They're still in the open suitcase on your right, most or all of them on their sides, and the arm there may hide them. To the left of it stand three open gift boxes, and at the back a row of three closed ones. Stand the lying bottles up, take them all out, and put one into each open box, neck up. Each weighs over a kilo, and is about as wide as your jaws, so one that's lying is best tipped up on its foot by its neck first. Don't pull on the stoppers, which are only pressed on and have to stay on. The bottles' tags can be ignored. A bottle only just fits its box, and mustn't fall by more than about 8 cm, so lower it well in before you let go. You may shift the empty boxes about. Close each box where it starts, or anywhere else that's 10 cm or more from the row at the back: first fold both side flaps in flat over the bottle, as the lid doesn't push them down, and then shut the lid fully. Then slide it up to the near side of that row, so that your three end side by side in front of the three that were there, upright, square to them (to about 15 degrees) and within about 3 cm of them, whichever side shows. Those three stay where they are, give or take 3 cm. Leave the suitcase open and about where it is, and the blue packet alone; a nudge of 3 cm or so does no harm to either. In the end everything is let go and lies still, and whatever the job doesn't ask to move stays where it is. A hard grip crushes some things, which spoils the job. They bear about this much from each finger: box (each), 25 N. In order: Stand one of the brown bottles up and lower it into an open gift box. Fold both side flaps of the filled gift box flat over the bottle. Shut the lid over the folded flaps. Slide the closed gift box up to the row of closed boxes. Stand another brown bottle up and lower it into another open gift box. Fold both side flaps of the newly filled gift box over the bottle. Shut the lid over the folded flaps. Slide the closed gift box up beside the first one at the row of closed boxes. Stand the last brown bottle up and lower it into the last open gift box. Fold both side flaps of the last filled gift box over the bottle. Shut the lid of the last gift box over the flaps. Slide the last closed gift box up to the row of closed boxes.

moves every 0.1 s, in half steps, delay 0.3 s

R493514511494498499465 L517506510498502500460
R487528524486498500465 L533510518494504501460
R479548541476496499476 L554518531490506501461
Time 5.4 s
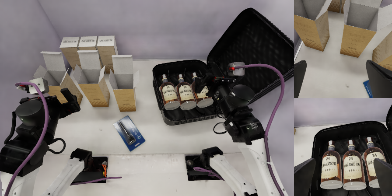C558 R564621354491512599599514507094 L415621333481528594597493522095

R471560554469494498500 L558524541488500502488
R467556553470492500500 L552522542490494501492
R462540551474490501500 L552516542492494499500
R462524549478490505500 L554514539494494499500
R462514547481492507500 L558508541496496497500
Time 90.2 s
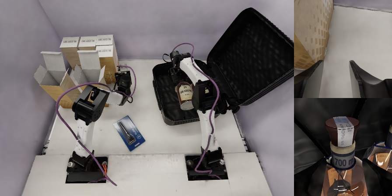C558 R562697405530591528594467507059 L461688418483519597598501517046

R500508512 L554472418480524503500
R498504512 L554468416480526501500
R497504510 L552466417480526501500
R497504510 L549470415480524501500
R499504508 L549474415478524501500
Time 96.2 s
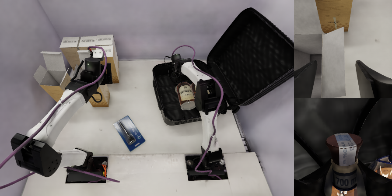C558 R563702408527588540595468506033 L443649385501550586600501498056

R483368559564506510490 L485498510506498497486
R483360555568508511490 L483500506
R483368557564508510490 L485500506
R483368557562508510490 L485500506
R486356544568508511490 L482500504
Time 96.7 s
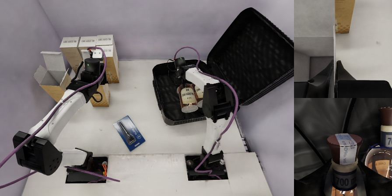C558 R564696404526581552595468502033 L443650387501549587600501499003

R488340530578508512490 L478502505
R488340530576506512490 L478500505
R485360540564506512490 L480500503
R486380550554506511490 L482500502
R490366534564506512490 L480502501
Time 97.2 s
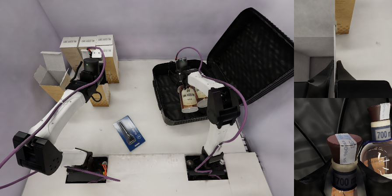C558 R565689401526573563595468497033 L442650387502549587600500498003

R492344515578508512490 L476502501
R492344515576506512490 L476502501
R489358522566506512490 L478502499
R492360517568506511490 L482502498
R496348501578508512490 L484502498
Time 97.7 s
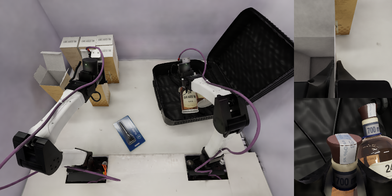C558 R565683398526564573595471492033 L441650388502549587600500498003

R494350503574506513490 L484502498
R493362511564506514490 L484502498
R498378500560508512490 L486502498
R503380477566508514490 L490502499
R503380477564508514490 L496502499
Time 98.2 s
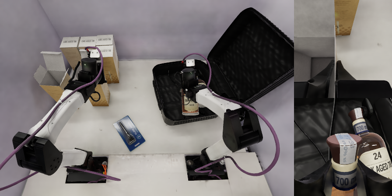C558 R565675392526550583595474486033 L440650388502548588600499498003

R505400463554510515490 L504492498
R506426457544512512490 L509484495
R510440450538512511490 L511480494
R513448430534512512490 L529464488498498500500
R520462419530514512490 L544448482
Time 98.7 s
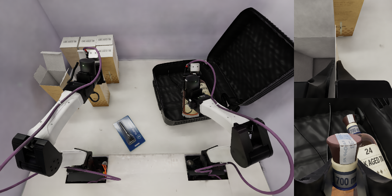C558 R566668385526534590596479480033 L438649388501547588600500499003

R519474429521514509490 L546444484
R517488431517512508490 L558450484504494498500
R516498437513510504490 L564464480502488498500
R516504433512508502490 L578470476500484498500
R516508433510508503490 L587470475501484496500
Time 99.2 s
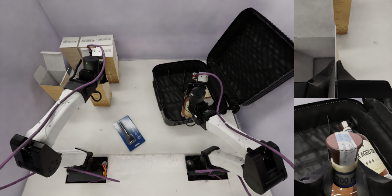C558 R568660373527518594596491474033 L444645385502548588600501497003

R516514439506508499490 L580470476501480496500
R517518443504508498490 L573474474501478496500
R517518459499508496490 L548476482503478496500
R510520464499502496490 L548478482503478496500
R502520467501496496490 L552480479504478498500
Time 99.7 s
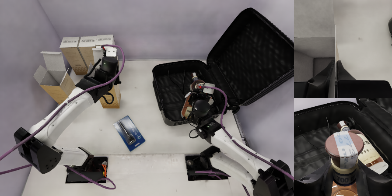C558 R568659361528510596596500472033 L461641380502549587600502497003

R493516463504492498490 L568476477504480498500
R494520471499494494490 L583482471504482498500
R500518484497498492490 L578486468504480498500
R503512494495500495490 L565488469504480499500
R503512496495502495490 L563490470504478499500
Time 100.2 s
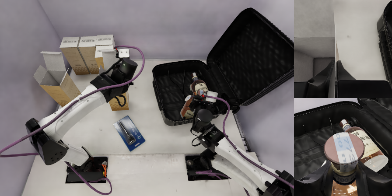C558 R568660355524505597597505475033 L475639376498549587600501502003

R503512496495502495490 L565490469504478499500
R503512496495502495490 L559490472506480501500
R504510498495502495490 L562496468504482501500
R504508498495502495490 L558498464504482503500
R504506498495502495490 L549494471506482503500
